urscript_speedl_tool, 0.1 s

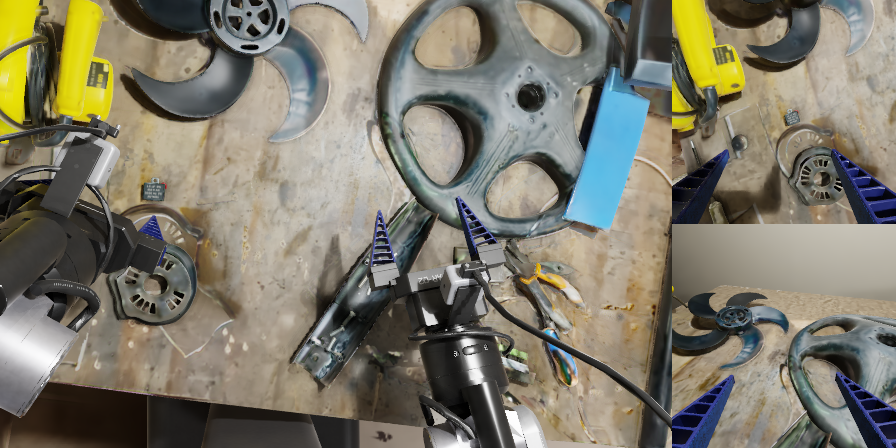R 220 707 38, -17 28 95, 98 1 17, 103. L -154 687 44, 13 90 41, 92 4 -39, 103. Camera 861, 16 99 3, 99 -16 0

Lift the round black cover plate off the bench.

speedl(in_tool([0.000, 0.000, 0.000, 0.00, 0.00, 0.00]), a=5) # right
rq_move(0) # right
speedl(in_tool([-0.049, 0.058, 0.036, -0.04, -0.27, 0.17]), a=5) # left
rq_move(0) # left
